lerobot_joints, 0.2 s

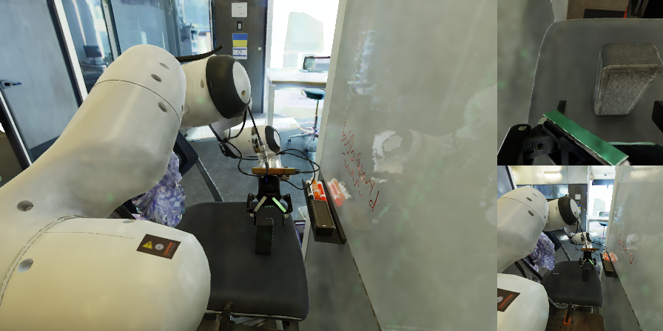R joints 4 58 -20 -76 1 88 -20, 499 -158 52, -73 -9 -68, -10 99 -3, 84. Camera -119 -180 583, 88 13 -45, 15 -99 1
{"j1.pos": 3.6, "j2.pos": 58.2, "j3.pos": -19.8, "j4.pos": -76.3, "j5.pos": 0.7, "j6.pos": 88.1, "j7.pos": -20.0, "grip.pos": 100}

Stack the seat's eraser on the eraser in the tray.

{"j1.pos": 5.7, "j2.pos": 38.5, "j3.pos": -20.5, "j4.pos": -104.0, "j5.pos": 2.5, "j6.pos": 113.8, "j7.pos": -20.8, "grip.pos": 100}
